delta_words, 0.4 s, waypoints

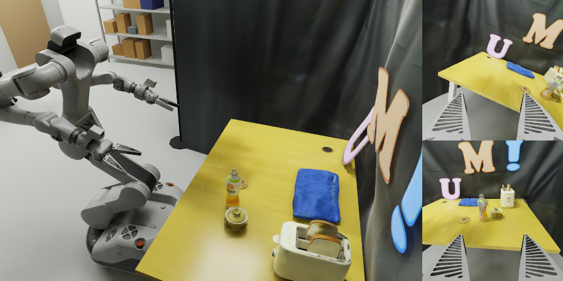R -333 730 899, 90 36 -23, -25 3 -97, 119. L -212 730 1406, 90 37 -22, -10 -31 -95, 119. Base. Camera 954, 0 56 83, 100 0 0

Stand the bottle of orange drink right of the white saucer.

B516487511
